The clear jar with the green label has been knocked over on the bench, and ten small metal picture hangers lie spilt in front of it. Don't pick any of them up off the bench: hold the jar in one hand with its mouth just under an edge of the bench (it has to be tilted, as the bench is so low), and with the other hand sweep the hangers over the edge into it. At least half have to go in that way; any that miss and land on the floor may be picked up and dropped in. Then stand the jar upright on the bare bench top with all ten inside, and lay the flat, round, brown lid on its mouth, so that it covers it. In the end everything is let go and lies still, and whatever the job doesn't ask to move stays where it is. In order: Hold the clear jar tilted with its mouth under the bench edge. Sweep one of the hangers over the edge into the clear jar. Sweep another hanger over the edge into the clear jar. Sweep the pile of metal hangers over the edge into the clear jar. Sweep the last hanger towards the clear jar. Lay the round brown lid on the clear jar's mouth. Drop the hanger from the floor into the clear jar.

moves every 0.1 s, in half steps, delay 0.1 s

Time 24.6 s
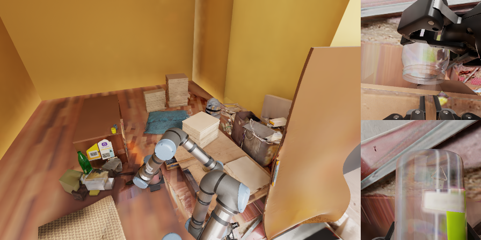C532 R589817399544580542414550495077 L577796412500600501414500449018

L462364624500512500490
L457352642500514500489
L454350649499514502489
L452348650499514502490
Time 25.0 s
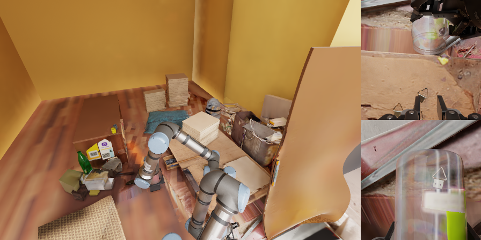C532 R589817399544580542414550495077 L573778428500600500412500453014

L456364637499512502500
L459378621500512500500
L467408594500508500500
L474430571500506500500
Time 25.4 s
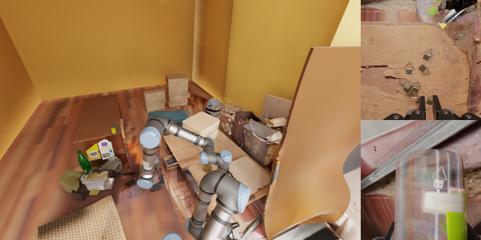C532 R589817399544580542414550495077 L569763442500600500410500457013

L484456545
L489476528
L493488515
L496494507
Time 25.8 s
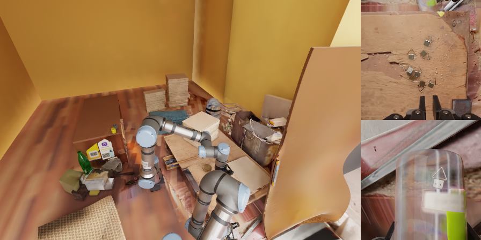C532 R589817399544580542414550495077 L566757449500600500409500459013

L499498504
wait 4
R508500502 L494510505
R515500507 L491520508
R520500508 L479548521500494500500
